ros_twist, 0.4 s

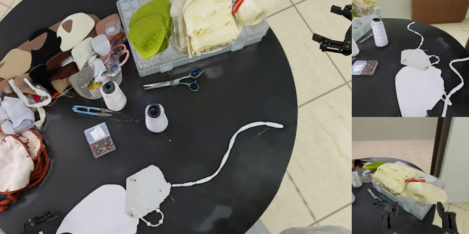R 358 -425 247, 89 37 -26, 38 -92 1, 70. L 334 274 30, -5 -86 -52, -100 6 -1, 51. Camera 178 61 943, 25 -16 -96, -54 -84 0

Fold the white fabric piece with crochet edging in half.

right_twist: {linear: {x: 0.000, y: 0.000, z: 0.000}, angular: {x: 0.00, y: 0.00, z: 0.00}}
right_gripper: {position: 0.070}
left_twist: {linear: {x: -0.003, y: -0.001, z: -0.026}, angular: {x: 0.00, y: 0.00, z: 0.03}}
left_gripper: {position: 0.051}
